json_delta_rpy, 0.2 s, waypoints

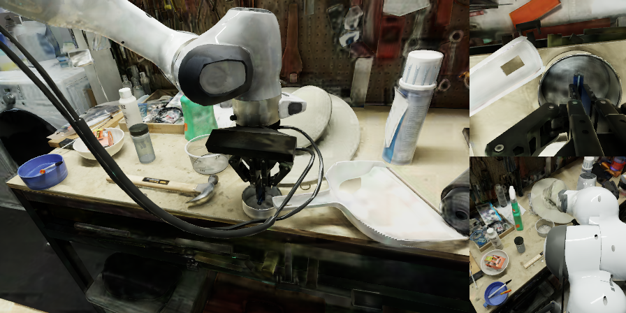R 420 -509 41, -7 -4 -100, 9 99 -4, 10. Camera -16 -611 441, 78 28 -56, 28 -96 -8

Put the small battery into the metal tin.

{"arm": {"position": {"x": 4.5, "y": 1.2, "z": -10.2}, "rotation": {"roll": 0.9, "pitch": -1.4, "yaw": 0.0}, "grip": 0.00}}
